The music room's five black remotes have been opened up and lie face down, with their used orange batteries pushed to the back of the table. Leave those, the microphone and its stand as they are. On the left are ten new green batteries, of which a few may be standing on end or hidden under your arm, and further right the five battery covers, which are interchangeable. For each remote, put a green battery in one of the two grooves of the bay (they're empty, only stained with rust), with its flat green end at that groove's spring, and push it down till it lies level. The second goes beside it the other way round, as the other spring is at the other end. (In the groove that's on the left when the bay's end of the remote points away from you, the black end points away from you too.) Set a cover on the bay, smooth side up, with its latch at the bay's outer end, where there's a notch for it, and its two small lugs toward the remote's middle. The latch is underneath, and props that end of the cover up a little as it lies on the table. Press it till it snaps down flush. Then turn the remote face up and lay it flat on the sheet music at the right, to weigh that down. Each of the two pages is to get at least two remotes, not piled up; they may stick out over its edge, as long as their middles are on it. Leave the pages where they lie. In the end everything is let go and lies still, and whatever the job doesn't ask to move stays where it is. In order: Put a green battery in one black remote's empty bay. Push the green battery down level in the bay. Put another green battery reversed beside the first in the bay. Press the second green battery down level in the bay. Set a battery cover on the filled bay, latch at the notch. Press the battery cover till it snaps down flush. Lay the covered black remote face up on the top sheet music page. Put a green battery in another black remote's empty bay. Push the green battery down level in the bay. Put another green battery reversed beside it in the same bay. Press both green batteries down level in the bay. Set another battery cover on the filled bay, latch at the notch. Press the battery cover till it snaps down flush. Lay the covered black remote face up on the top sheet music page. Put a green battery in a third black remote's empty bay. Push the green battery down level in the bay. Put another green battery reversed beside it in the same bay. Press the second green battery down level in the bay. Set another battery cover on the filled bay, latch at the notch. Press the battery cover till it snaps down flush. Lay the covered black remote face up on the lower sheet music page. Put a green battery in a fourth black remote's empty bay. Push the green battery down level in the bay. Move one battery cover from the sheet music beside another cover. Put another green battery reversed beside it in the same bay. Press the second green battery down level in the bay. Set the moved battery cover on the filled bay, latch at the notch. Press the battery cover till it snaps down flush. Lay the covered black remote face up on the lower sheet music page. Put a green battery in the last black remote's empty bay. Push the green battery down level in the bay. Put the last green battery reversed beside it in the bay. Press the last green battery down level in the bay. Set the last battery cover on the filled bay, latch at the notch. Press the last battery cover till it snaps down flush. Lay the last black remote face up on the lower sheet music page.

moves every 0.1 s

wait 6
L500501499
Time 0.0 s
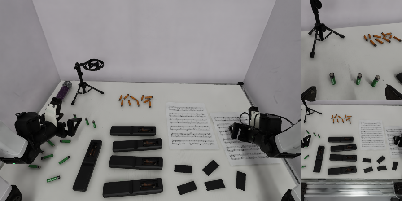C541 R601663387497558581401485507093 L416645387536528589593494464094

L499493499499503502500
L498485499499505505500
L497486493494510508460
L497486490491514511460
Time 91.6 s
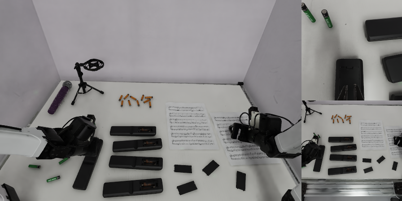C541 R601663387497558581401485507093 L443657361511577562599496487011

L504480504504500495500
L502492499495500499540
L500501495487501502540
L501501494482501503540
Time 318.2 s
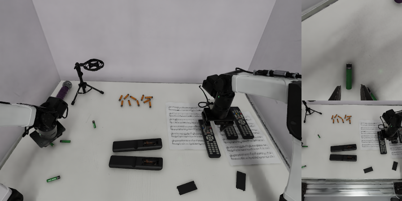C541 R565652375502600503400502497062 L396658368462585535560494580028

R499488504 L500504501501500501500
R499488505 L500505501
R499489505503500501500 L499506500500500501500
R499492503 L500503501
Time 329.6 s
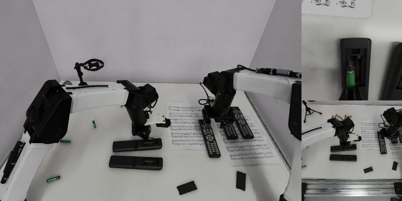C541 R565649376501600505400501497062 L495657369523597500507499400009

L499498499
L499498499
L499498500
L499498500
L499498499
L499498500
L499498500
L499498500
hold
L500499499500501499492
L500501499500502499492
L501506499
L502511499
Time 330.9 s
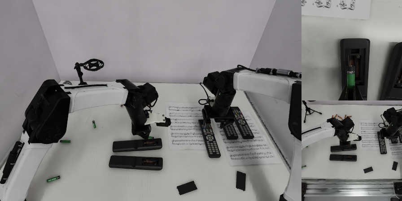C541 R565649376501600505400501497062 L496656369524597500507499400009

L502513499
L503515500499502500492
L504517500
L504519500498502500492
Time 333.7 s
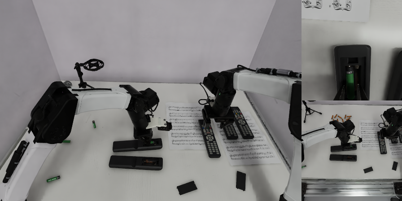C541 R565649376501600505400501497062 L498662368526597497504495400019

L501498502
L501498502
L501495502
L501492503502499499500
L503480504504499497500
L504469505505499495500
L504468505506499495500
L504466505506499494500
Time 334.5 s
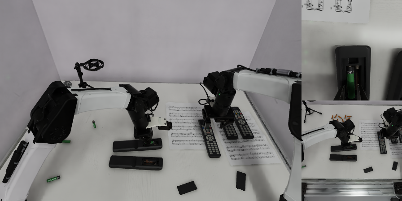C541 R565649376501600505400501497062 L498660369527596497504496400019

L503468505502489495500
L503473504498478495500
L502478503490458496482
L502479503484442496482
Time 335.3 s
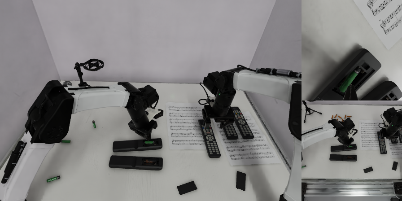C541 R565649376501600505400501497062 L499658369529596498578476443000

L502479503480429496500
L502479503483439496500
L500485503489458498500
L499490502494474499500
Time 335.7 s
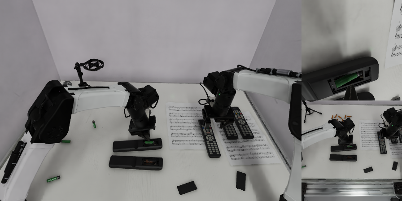C541 R565649376501600505400501497062 L499658369529596498595471494000

L498493502497485500500
L497496502499491501500
L496498501499494502500
L495501500499496503500
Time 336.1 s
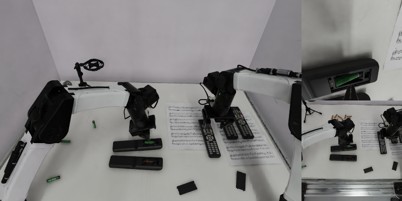C541 R565649376501600505400501497062 L499658369529596498596471502000

L494504500499497503500
L493505499499497504500
L493506499499497504500
L492507499499497504500
L492507499499497504500
L492507499499497504500
L492507499499497504500
L493507499499497504500
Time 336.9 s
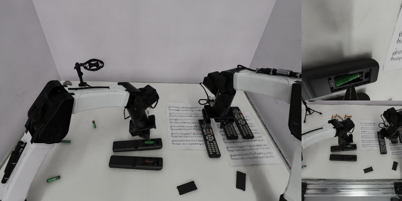C541 R565649376501600505400501497062 L499658369529596498596471503000

L493507499499497504500
L493507499499498504500
L494505499499499504500
L495503499
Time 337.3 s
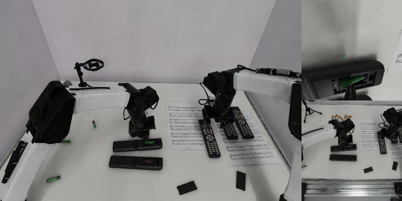C541 R565649376501600505400501497062 L498660369526596497596474506000

L497501499
hold
L501497501
L502497501
L502497501
L502497502
L502497502
L502497501
L502497501
L502497501
L502499501
L502501500
L502504500
L502507499
L502510499500500500500
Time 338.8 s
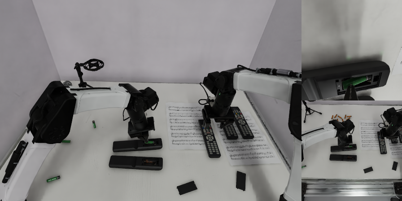C541 R565649376501600505400501497062 L497661368525597497597475506000

L502513498
L501515497499500501500
L501517496
L500515495
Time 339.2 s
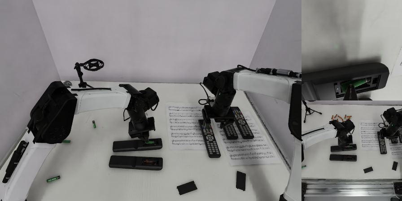C541 R565649376501600505400501497062 L497661369525597497597475506000

L500514495
L499514495
L499514494
L499514494
L499514494
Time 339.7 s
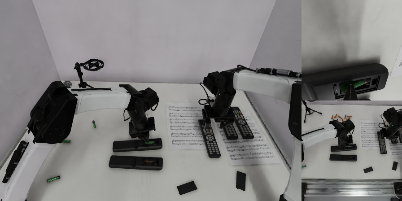C541 R565649376501600505400501497062 L498661369526597498596474506000

L499513494498501502500
L498512494498501503500
L498511494498501503500
L498511494498501502500
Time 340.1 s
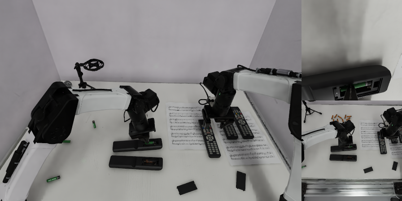C541 R565649376501600505400501497062 L498663369526597497597475506000

L498508495
L497506496
L497507496
L497506496
L498506496
L497506496
L498506496
L497506496
L497507496
L497507496
L497507496
L499495497500500500500
L501483499502500498500
R501500498500501500500 L502472500503500496500
R503500496 L503462501505500494500
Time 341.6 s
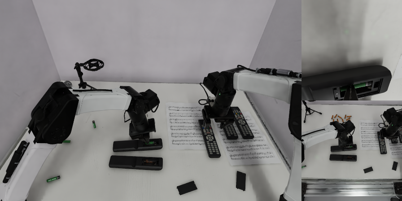C541 R565649376501600504400501497062 L498663369526597498597475506000

R511500484500506500494 L505451503506500493500
R518497473500509501494 L507440505507500492500
R517493474502510501500 L507437508507500491500
R518490476504512502500 L503441511509499492500
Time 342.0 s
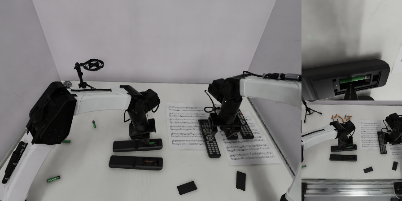C541 R570650366503600500400503502056 L498660367525597497597475505000

R519492478504513502500 L500447514511499492500
R523497471502515501500 L495454514511498494500
R518497479502512501500 L495460512510498494500
R517498480502512502500 L487463516514497496540
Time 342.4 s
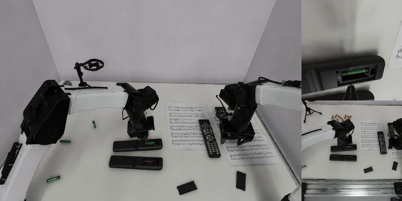C541 R576649356503600501401503513056 L496658367525597501597475504005

R518500478502512502500 L482463520518497496540
R523503470501513501500 L476461524522496497530
R517500478502511501500 L484457526521497495500
R515504480502510502500 L484456529523498495500
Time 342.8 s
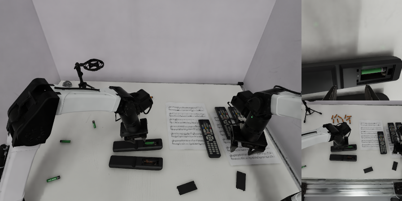C541 R583649347502600501403502523056 L489658367521597511598479504040

R516511479502510502500 L481459530524498496500
R521520471500512501500 L472463529525497498500
R515514481501509501500 L479461529522498497500
R509514490503507501500 L476458534525497497500
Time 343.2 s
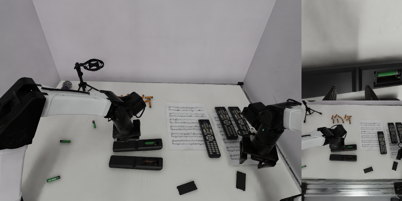C541 R589654337502600499405502531056 L481657368517596523598482502040

R506517497503506501500 L470458537528497498500
R506518497502505501500 L471462532526497499500
R504511500501504501500 L467459534529498499500
R501504506502503501500 L468457538532498499500
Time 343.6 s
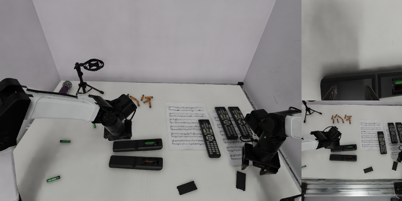C541 R591659334502600498406503534056 L471657371512591539599487500040

R499502507503502501500 L471460534528498499500
R499501505 L468457537530498500500
R499501504 L468455539532499500500
R499501504 L471459533529499500500
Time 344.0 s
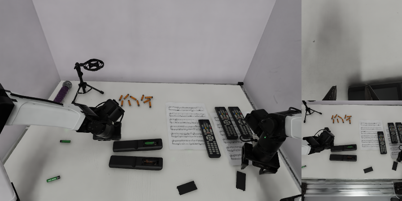C541 R591659335502600499406502534056 L460657374508584554600492497040

R499501504 L468457534531499500500
R499501504 L468454536533499500500
R499501503 L472456533530499499500
R500500502 L469455533530498499500
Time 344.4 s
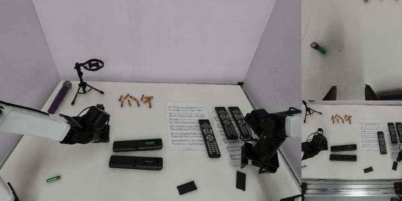C541 R591659335502600501407501535056 L449656377505573568600498495040

R500500501 L472454533530498498500
L471457529528497499500
L477464526523497499500
L487467525520497497500
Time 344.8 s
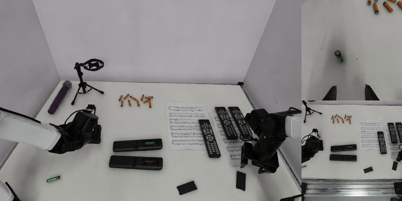C541 R591659336502600501407501536056 L441656379502563577600502495040

L491472522516497497500
L491477519513497497500
L491481517511497498500
L491483516509497498500
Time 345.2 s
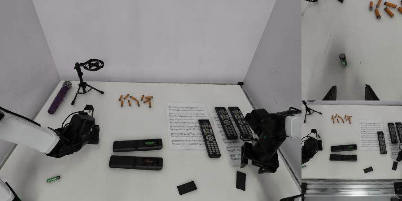C541 R591659336502600501407501536056 L439657380502560580600502495040

L492482516509497498500
L493480516509497498500
L494481514508496498500
L494482513506496497500
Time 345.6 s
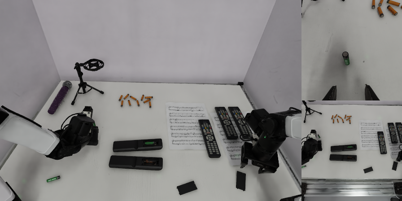C541 R591659336502600501407501536056 L437658380502559581600503496040

L494481513506496497500
L495481513506496497500
L495481513506496497500
L496480513506497497500
L496481513506497497500
L496481513506496497500
L497481512506497497500
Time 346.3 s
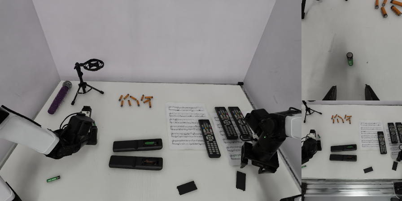C541 R591659336502600501407501536056 L436658381500559581600503498040

L501481510506498497500
L503481509506499497500
L504483508505499498500
L504488507504500498500
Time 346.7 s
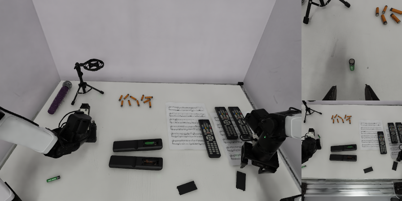C541 R591659336502600501407501536056 L436655382500556583600501499040

L503493505
L501499501
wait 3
R498501500501500501500 L502499504499500501500
R495501499 L504497508498500502500
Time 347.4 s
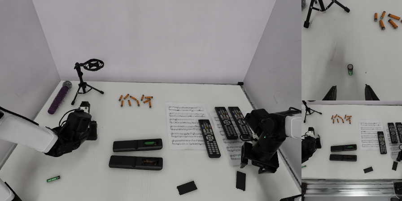C541 R591659336501600501407501536056 L436653384500554584600500500040

R488501495504500504500 L503503513497501503500
R482501492507500505500 L500514513496501505500
R482500491507500505500 L497528512496501505500
R485499494507501505500 L499533512498502504500
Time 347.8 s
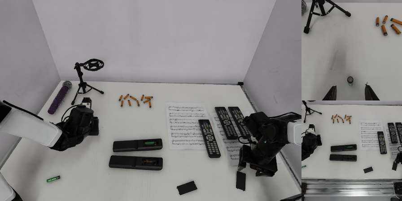C541 R587659333498600505406497535056 L436654389498554584600502501040

R491500499504502503500 L503527516502503501500
R495503499502502502500 L505520519505503498500
R497508499500501501500 L505517516505503498500
R497513500498500500500 L504515513505503498500
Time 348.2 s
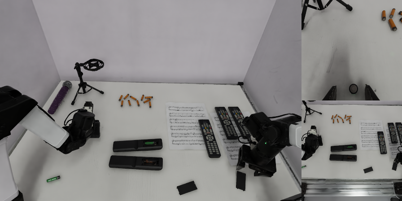C541 R586659333497600507407495536056 L435662393497552585600503502040

R497519499495500499500 L505510508503503498500
R497522500493500498500 L504507504502503499500
R497519500495500499500 L504505501
R497516500496499499500 L504506500
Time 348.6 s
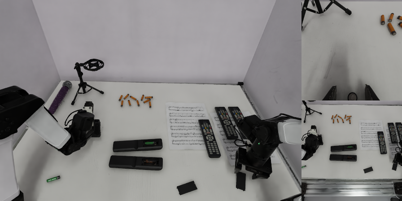C541 R586665333499600499407500537056 L435661395498549587600501501040

R497513500498499500500 L503509498
R498512499498499500500 L502511497497502501500
R498510498 L502510497497502501500
R498509498 L501507498
